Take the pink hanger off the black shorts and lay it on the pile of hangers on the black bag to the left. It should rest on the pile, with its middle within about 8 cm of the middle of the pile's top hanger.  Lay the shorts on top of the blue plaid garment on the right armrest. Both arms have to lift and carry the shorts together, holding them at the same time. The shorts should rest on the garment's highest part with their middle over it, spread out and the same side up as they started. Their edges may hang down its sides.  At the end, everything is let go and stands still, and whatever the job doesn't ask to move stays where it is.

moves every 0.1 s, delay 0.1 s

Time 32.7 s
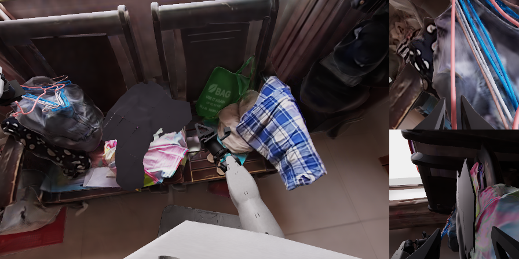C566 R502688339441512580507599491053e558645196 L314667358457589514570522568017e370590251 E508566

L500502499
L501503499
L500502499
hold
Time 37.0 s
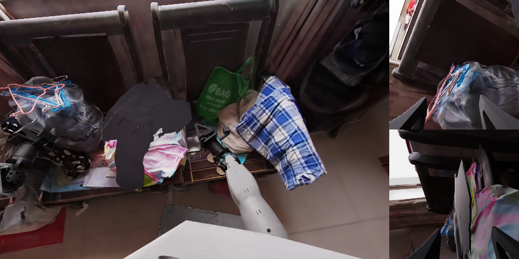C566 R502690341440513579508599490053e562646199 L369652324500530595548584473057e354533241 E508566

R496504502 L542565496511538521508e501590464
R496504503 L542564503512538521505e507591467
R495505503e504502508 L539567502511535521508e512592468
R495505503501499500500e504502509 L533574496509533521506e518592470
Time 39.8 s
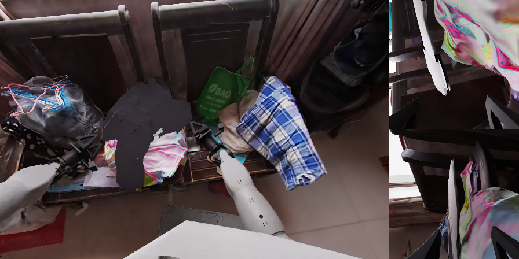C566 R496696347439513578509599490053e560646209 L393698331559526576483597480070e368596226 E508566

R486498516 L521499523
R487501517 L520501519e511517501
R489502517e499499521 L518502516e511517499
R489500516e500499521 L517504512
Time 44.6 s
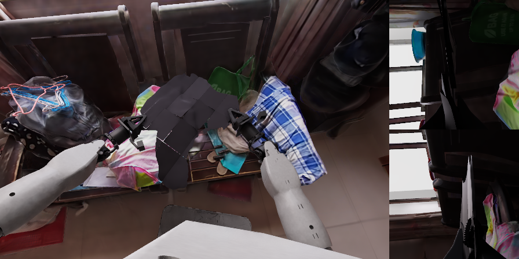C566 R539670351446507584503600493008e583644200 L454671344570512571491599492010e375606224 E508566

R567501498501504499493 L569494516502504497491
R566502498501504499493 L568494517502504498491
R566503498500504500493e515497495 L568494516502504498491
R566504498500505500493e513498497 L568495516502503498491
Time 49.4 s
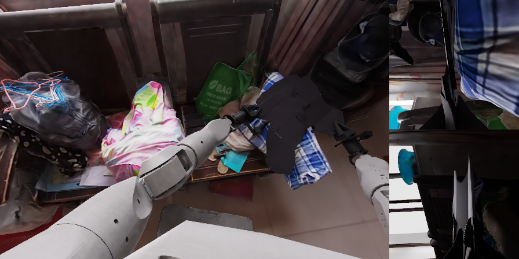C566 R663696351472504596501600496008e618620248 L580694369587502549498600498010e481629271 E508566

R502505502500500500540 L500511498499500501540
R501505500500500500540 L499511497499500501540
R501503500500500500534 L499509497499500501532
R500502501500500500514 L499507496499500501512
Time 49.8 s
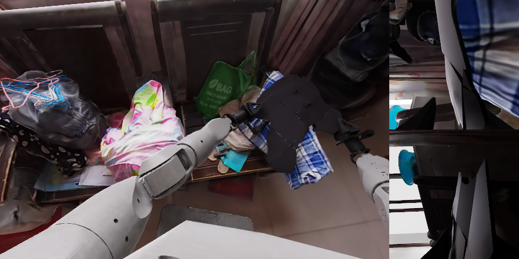C566 R664695352472504596501600496041e618619250 L579695370587503550498600498042e481629271 E508566

R500502501 L500506496
R499503500 L500505497
R499504499 L499506498
R499503500 L500504498
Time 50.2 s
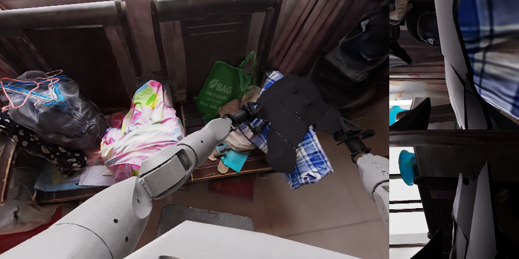C566 R665695352472504596501600496048e618618251 L580694370587503549498600498048e481629271 E508566

R499502500 L500503499
L500502499
hold
L500502500
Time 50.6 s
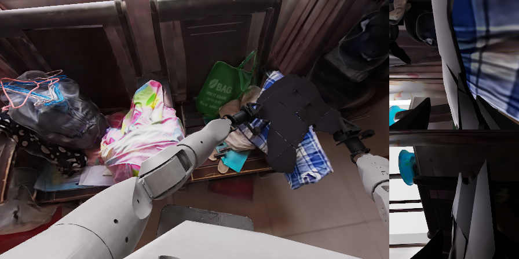C566 R664695352472504596501600496048e618618251 L580695369587504549497600497048e481629271 E508566

R500502500 L499502501
R500502500
R500502500
R500502500
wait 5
R503503490 L490503494
R506504481 L480504488
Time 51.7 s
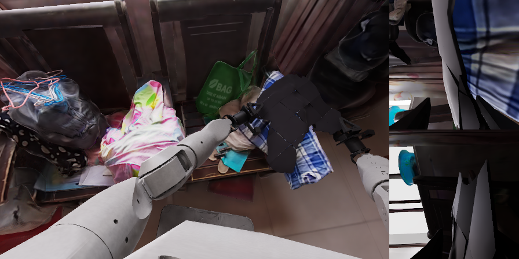C566 R664695352472503596501600497048e618619250 L580695369587503549497600498048e479630270 E508566

R509503475 L470507485
R509506470 L466511483
R513500469 L468506483
R513496470e515514437 L471500484
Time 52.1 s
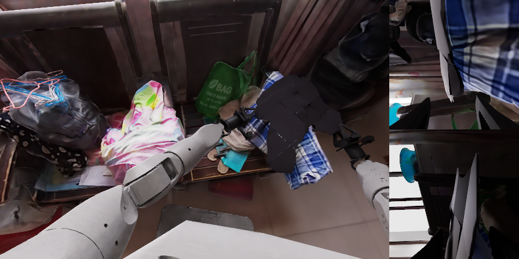C566 R665698345471503596501600497049e618621245 L570698363587504549496600498048e468635265 E508566

R513488464e518514420 L470490484
R513482457e519510413 L468483483
R515474453e521504409 L467478483
R515466451e522497408 L469478484
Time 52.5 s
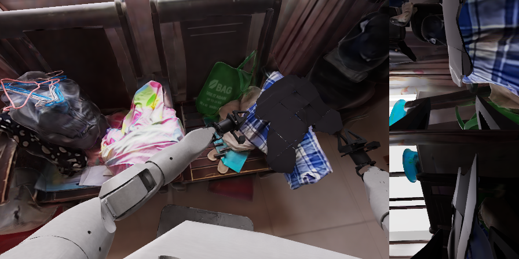C566 R667696337472503596500600497049e622625227 L560693357587504548497600498048e452638258 E508566

R513467458e520493423 L478485489
R510471465e518491437 L487490493
R506479475e513491456 L495497497
R503489484e508493475 L500496498
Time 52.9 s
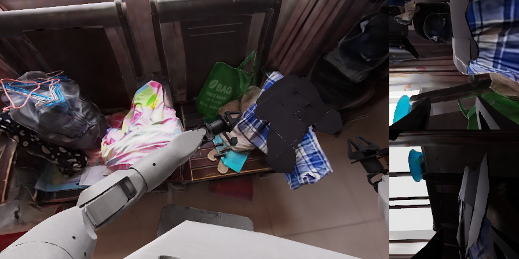C566 R671689328472503596501600497049e627626209 L552688354587505549495600498048e440639253 E508566

R501497493 L501498499
R502497499 L501498499
R501496501 L501498499
R501496501
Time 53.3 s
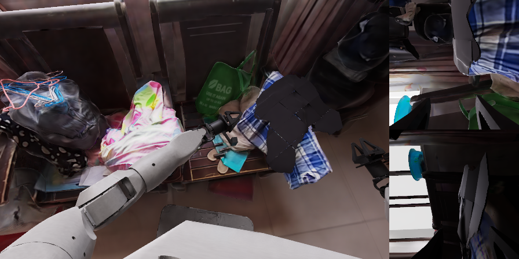C566 R672688324472504596501600496049e629624204 L552688354587505549496600498048e440639253 E508566

R501497500
R501498500
L500498500
R501498500 L500498500
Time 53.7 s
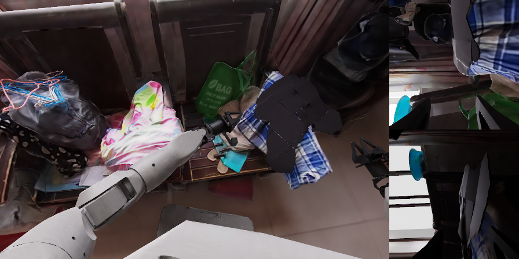C566 R672688324472504596501600496049e629624204 L552688353587505549496600498048e440639253 E508566

R500498500 L500498500
L501498500
L500498500
hold
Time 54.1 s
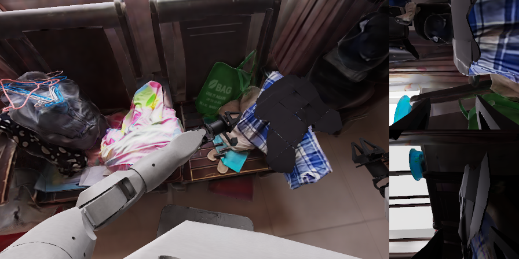C566 R672688324471504596501600496049e629624204 L552688353587505549496600498048e440639253 E508566

hold
R500498500
R500498500
hold
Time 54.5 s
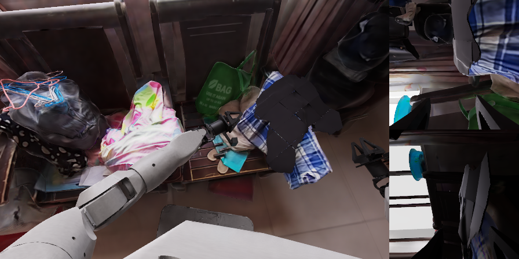C566 R672688324472504596501600496049e629624204 L552688353587505549496600498048e440639253 E508566

hold
R500498500
R500498500
hold
R500498500
done
